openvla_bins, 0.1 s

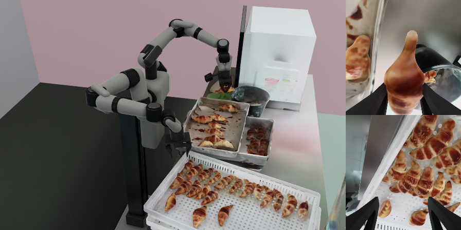R 28 170 1473, 10 86 49, 99 -11 0, 59. L 291 -146 1941, 11 73 67, -2 -67 74, 36. Base. Camera 1318, 0 -83 -56

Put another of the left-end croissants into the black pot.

132 121 137 127 119 122 171 132 127 133 125 122 122 99 128 128 128
